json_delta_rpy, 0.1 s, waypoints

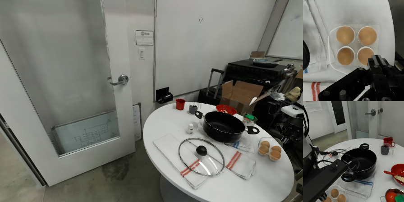R 311 -169 124, 0 0 -100, -99 -15 0, 0. Camera 346 692 602, 71 -52 -47, -58 -81 2

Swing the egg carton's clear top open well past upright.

{"arm": {"position": {"x": -24.3, "y": -2.0, "z": -12.5}, "rotation": {"roll": 0.1, "pitch": 0.0, "yaw": -0.1}}}
